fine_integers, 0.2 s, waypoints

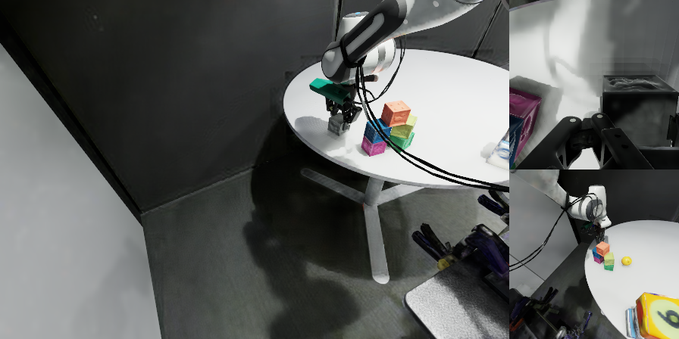R 723 5 49, 0 2 -100, 99 14 0, 48. Camera 134 551 614, 67 -23 -70, -43 -90 -11
72267,509,4896,-20515,-23538,-225,4844

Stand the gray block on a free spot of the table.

73171,571,4210,-20969,-23421,34,784
